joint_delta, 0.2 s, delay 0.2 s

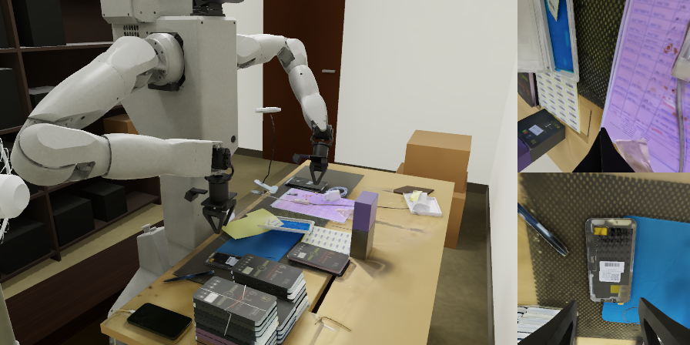R joints -47 -66 90 136 49 26 75, 267 -174 126, 1 0 -100, -23 97 0, 49. L joints 32 93 -79 -118 -50 -27 4, 324 332 113, 19 -59 -79, -25 74 -62, 0. Camera 958 -983 679, -53 77 -34, 82 57 0

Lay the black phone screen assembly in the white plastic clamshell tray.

R504480501507509502488501
